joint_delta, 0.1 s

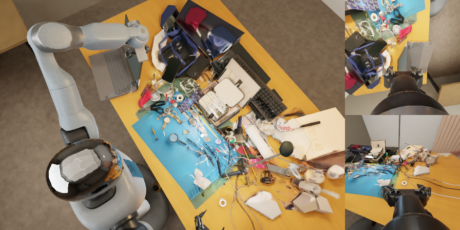R joints -116 71 69 135 26 -30 -30, 300 -331 113, 78 22 -58, 25 -97 -3, 103. L joints 78 45 -22 -99 -20 2 58, 404 553 230, 5 35 -94, -98 22 2, 82. Camera 154 -192 1352, 19 30 -94, 84 -53 0

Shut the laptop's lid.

L501498505505509501492501
